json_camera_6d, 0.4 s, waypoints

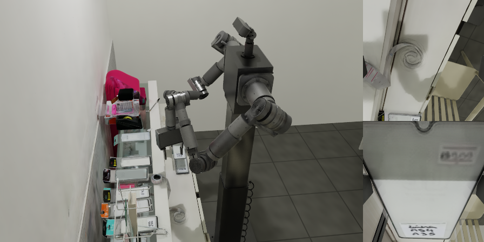R -19 143 2118, 1 97 26, 100 -4 9, 74. L -40 167 1718, 5 86 51, 91 -25 33, 80. Camera 1407, 0 -83 -56
{"right": {"position": [-0.019, 0.143, 2.118], "rotation": [-0.096, -0.256, 0.962, 0.995, -0.037, 0.089], "gripper": 0.074}, "left": {"position": [-0.040, 0.167, 1.718], "rotation": [-0.411, -0.446, 0.795, 0.910, -0.249, 0.331], "gripper": 0.080}}

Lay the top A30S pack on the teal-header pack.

{"right": {"position": [-0.010, 0.220, 2.114], "rotation": [-0.093, -0.245, 0.965, 0.995, -0.051, 0.083], "gripper": 0.067}, "left": {"position": [-0.046, 0.164, 1.698], "rotation": [-0.417, -0.443, 0.794, 0.908, -0.243, 0.342], "gripper": 0.080}}
